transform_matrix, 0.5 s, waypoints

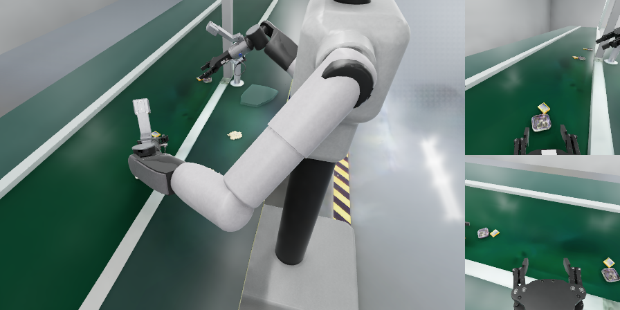R 468 -327 140, 80 20 -57, 25 -97 1, 70. L 541 13 36, 44 -78 -45, -87 -49 1, 64. Camera 65 684 663, 20 -71 -67, -96 -27 0
right matrix: 0.549 0.250 0.797 0.468 0.148 -0.968 0.202 -0.327 0.822 0.007 -0.569 0.140; gripper: 0.070
left matrix: 0.231 -0.869 0.437 0.541 -0.389 -0.494 -0.777 0.013 0.892 0.010 -0.453 0.036; gripper: 0.064

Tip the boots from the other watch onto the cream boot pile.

left matrix: 0.124 -0.976 0.177 0.478 -0.539 -0.216 -0.814 0.153 0.833 0.005 -0.553 0.066
